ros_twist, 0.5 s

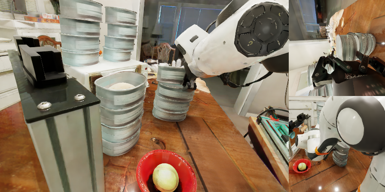R 483 12 230, 31 -85 -43, -16 40 -90, 88. Camera 443 549 363, 29 -85 -44, -92 -37 10

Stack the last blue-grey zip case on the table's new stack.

twist: {linear: {x: -0.041, y: 0.110, z: 0.127}, angular: {x: 0.00, y: 0.00, z: 0.00}}
gripper: {position: 0.088}
